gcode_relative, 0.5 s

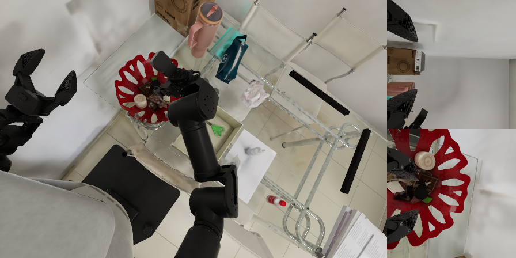R 502 146 151, 10 58 -81, 99 5 15, 59. L 304 313 375, 96 3 29, 2 -100 3, 92. Camera 241 -66 855, 26 -2 -97, 58 -80 17

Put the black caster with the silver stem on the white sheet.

T1 G91 G1 X3.6 Y21.1 Z-65.7 A0.3 B0.1 C-1.7 S62.2
